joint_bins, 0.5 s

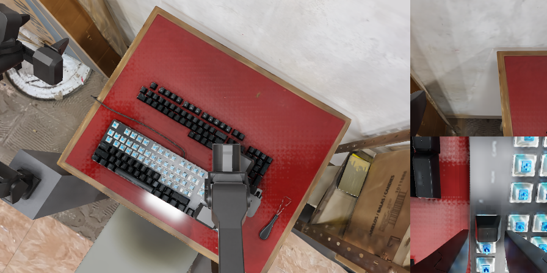R joints 31 103 70 -55 0 120, 278 -140 49, 4 2 -100, -100 -3 -4, 23. L joints 1 69 74 -43 -1 1, 352 320 290, 78 3 -63, 2 -100 -2, 86. Camera 292 -84 890, 8 6 -99, 53 -85 0

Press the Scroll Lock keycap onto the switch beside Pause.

127 128 134 122 128 127 67 128 128 128 128 128 128 255
